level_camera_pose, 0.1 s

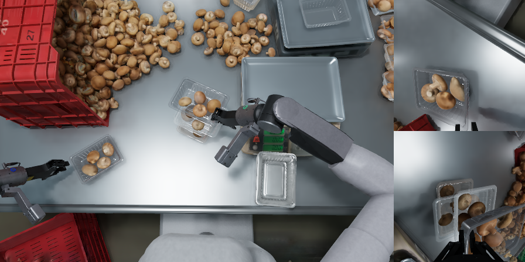R 34 855 278, -49 83 25, -74 -55 37, 7. L -485 963 148, 47 82 32, -69 57 -45, 18. Camera 1037, -3 96 27, 100 3 0
R508714320451583525426445537007 L379741287547582532431557455018

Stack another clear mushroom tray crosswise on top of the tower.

R509715319450583525426445537004 L381744286547583531431556455019
